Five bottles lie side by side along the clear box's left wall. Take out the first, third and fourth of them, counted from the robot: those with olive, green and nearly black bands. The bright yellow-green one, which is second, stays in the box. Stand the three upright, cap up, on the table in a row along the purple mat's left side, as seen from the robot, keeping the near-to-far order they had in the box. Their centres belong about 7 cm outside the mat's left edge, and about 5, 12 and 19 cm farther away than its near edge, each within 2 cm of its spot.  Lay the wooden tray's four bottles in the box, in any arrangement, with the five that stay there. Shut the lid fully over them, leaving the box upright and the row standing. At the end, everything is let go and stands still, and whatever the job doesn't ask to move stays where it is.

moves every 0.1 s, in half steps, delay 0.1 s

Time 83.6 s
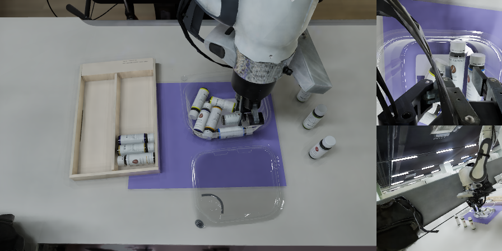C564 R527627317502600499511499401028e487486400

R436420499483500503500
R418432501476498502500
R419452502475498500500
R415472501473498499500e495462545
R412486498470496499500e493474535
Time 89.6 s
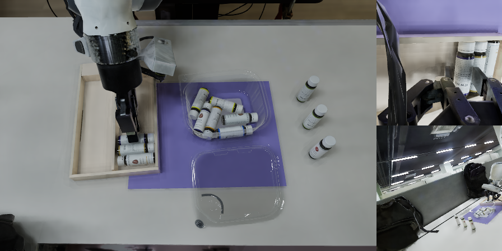C564 R469633307505588453510452413028e472495402

R501510490494502497500
R506508494
R504506496
R503506497
R503504500
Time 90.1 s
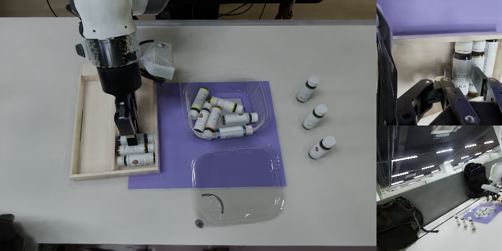C564 R469634306506587451508450414028e472496402

R501504504
R501504504
R501504504
R501504504
R501504504
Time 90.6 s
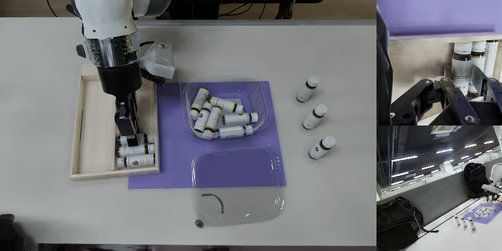C564 R469634306506586450509449414028e473497401

R501504504
R501504504
R501504504
R501504504503500500471
R501504504503500500471
R500502503503500500475
R499502501503500500478
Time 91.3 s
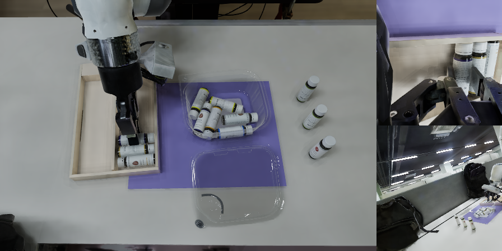C564 R469634306506586450509449414022e473497401

R499502501503500500478
R499502501503500500479
R500492506
R500484511
R500470517
R499458521
R496438527
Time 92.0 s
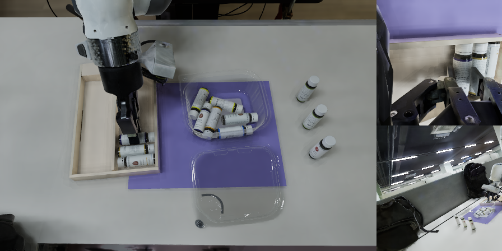C564 R470634307507587451508451413021e472495403

R492418526
R496406518
R500402514
R520404508506504503490
R538406507513510501490
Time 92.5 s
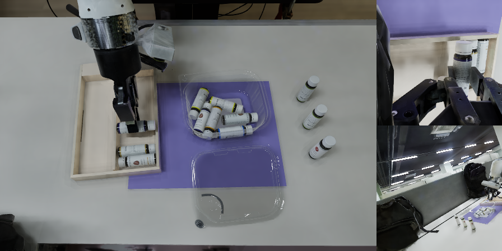C564 R471624310507588453507452412021e471488410

R562420511524518498490
R575432517530526498490
R560448516525524500490e561438518
R561458523525526500490
R561466529527528498490
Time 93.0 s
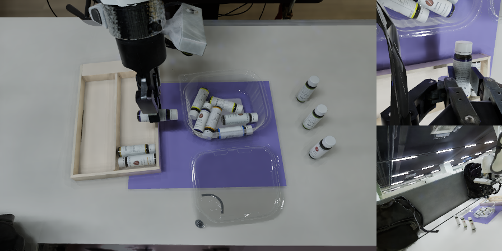C564 R484617313506595469499469405021e476480414

R553470526523526500490
R560470525524528501490
R564470526527530501490
R555470521523526503490
R561468518524528501490
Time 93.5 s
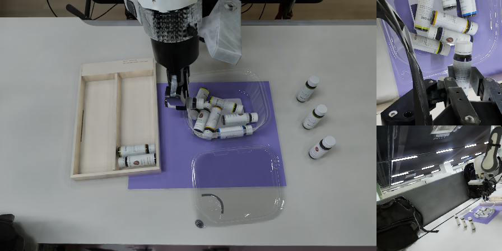C564 R499618321506599489486490402021e483476413

R562470516524530501490
R552470509521528501490e548482494
R558470506523528503490e548486488
R562472505525528503490
R552472498521526504490
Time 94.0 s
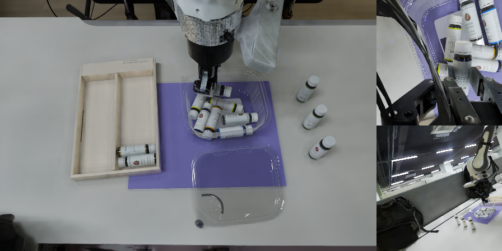C564 R512617329507599508473510404022e489474411

R557484496518526501490
R559498496516524501490
R544500490510520501490
R534520483506516500490
R522530477500514500490
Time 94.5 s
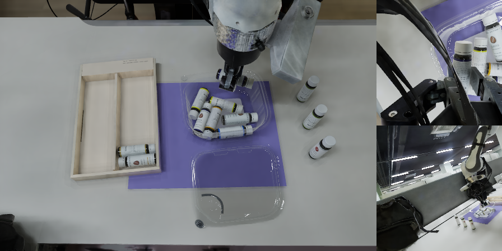C564 R524618335508598520465521409022e493475407

R511530472499512501490e507524470
R502534469496510501490
R498530462493510502490
R497528460492510503490
R494524460490510502490
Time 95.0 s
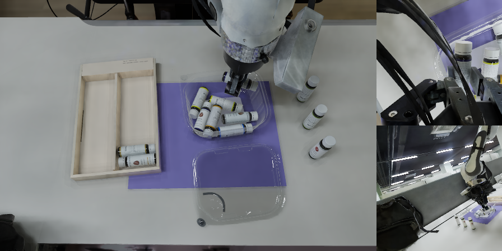C564 R526625337509597524464525410022e493479403

R494518460490508502490
R492516459489508503490
R491516461489506503490
R491516461487506504490
R491518461487506504490
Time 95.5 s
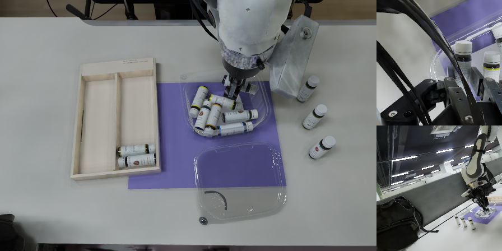C564 R526628337510597524463526411022e493481401

R491514461489506506490
R491508461490506504490
R492504459490506504490
R492500459489506503490
R491500458487506504490
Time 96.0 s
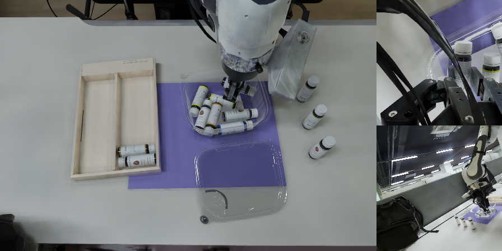C564 R526630338510597524463526411022e493482400

R491498458487506504490
R492498462490504504490
R495498473494504503490
R498500484
R500500494
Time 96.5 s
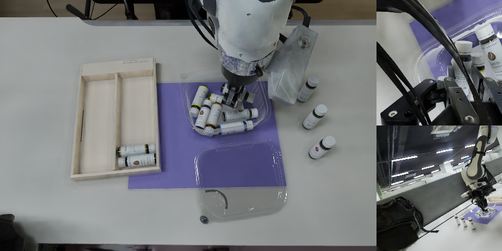C564 R525630333508598519460521411022e493482400

hold
hold
hold
hold
R499500501500500500514
R500500503500500500507
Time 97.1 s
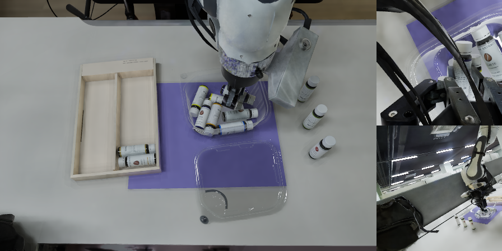C564 R525630332508598519460521411022e493483400

R500500503500500500507
hold
R497480500
R496460499499498499500
R484434490492494500500
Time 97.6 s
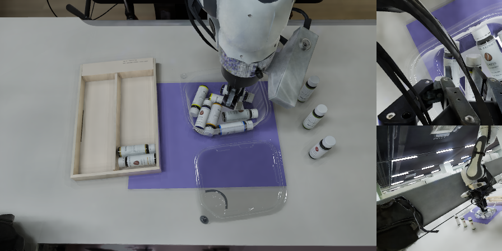C564 R525629332508598519460521411028e493481401

R473410485487490502500
R449412481477480503500
R432422481470472505500
R418448481463468506500
R409468481460464506500
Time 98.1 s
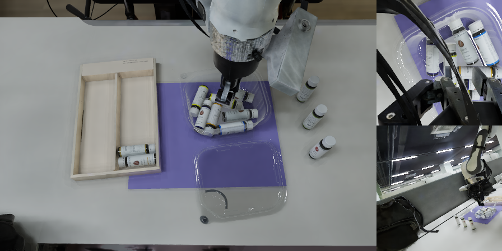C564 R517617324505600504468506406028e493476407

R433482494470472505500
R431490491472472506500e497482525
R429492484469470506500e493488518
R443490487475474506500
R436490482473472507500
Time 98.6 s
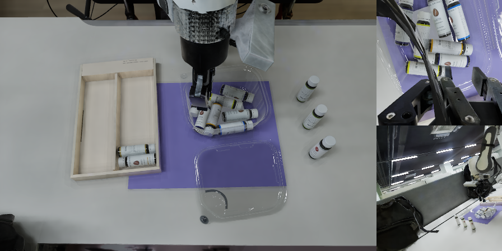C564 R504617318504599484482485403028e490474411

R430488477468470507500
R442490482475476506500
R433494482472474506500
R430498474469472506500
R446500478473476505500
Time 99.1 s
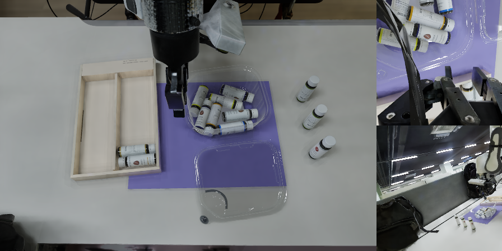C564 R492615313503594466497466406028e487475411

R437510475475476503500
R432514467473476505500
R443512467479480505500
R440524464484484504500
R447530465490488502500
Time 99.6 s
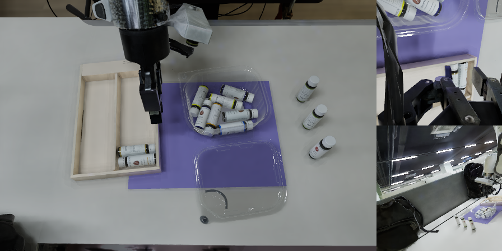C564 R481616309506588454507453412028e480480410

R450532462492490503500
R454530464493492502500e455548489
R469520472493492502500
R474516475494494500500
R478514476
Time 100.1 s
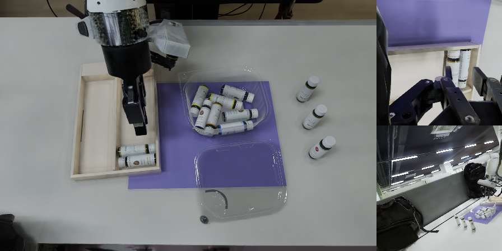C564 R475622306506587452511451413028e474487408

R479512479
R479512479
R479512482
R479512482
R477512483
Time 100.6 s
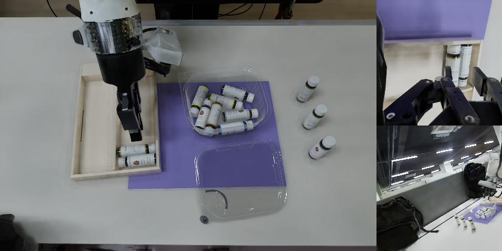C564 R472624304507587451511450414028e472490407

R481508485
R486506489
R489502492
R490500493
R490498493
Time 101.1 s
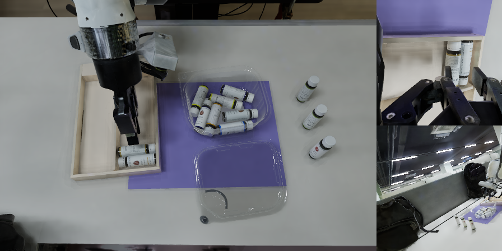C564 R471625303507586450511450414028e470492407

R490498493
R490502496
R493504499
R497504500
hold
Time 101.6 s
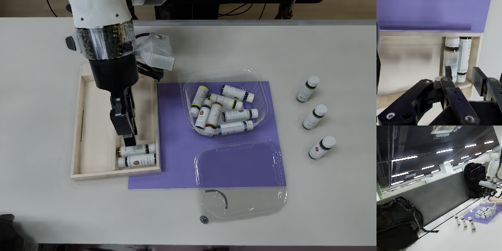C564 R470625302507586450512449415028e469492407

hold
hold
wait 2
R500508497
R500518494
R500528492501502499500
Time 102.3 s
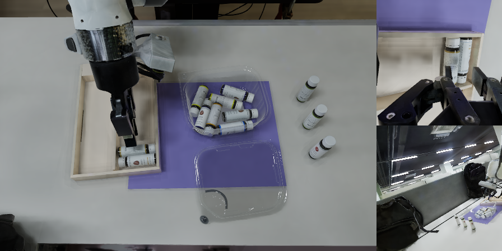C564 R470625302508586450512450414028e469493407

R500536489
R498532487
R497530489
R497524489
R497518492
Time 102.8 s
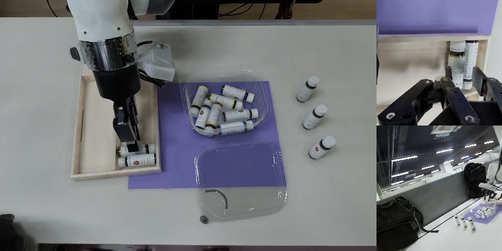C564 R470630301508587451510451414028e468497405

R497518494
R497518494
R497514494
R498514493
R500514494
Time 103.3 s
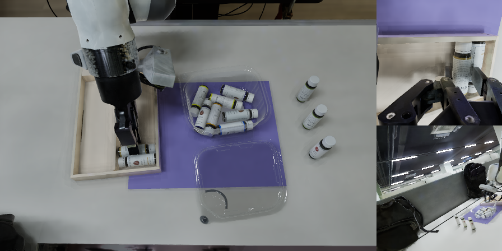C564 R470633301508587452511452413028e468498404

R500512494
R500508494
R500502494
R500502494
R500502494
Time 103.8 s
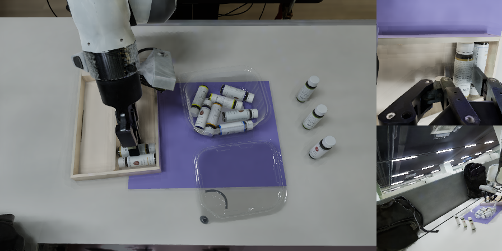C564 R470634301508588452511452413028e469499403

R500502494
R500502497
hold
hold
hold
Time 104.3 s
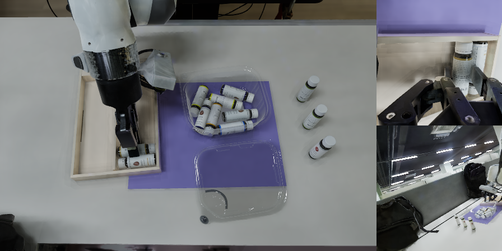C564 R470634300507587451511450414028e469500402

hold
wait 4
R501504501501500499471
R501504501501500499471
R500502500500500500475
R501502501500500500478
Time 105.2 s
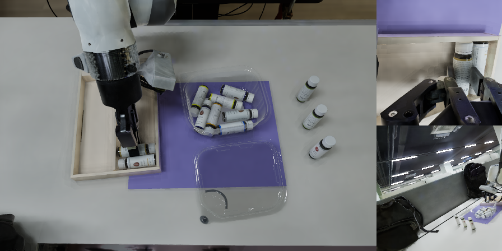C564 R470634300508587450511450414021e469500402

R501502501500500500479
R501502501500500500479
R502492507
R502484513
R500470517
R500458523
R500438528
R499418535
R503404534501500501490
R509400534506500503490
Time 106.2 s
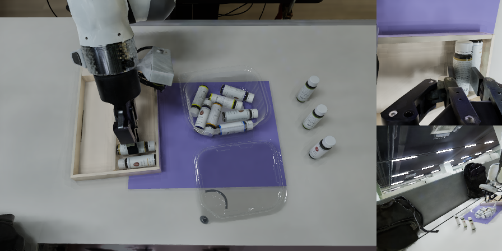C564 R470629300509585449508448415021e469496405

R533404538513504504490
R556406540521510504490
R577424550527516504490
R590438557533522504490
R588450561533524504490
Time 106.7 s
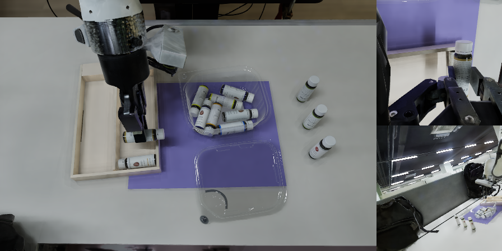C564 R479619303508590456502456410021e474486409

R587460568533526504490
R580466573531526505490e603420520
R577470578531526505490e598428523
R550472566523518505490
R549470564523518505490
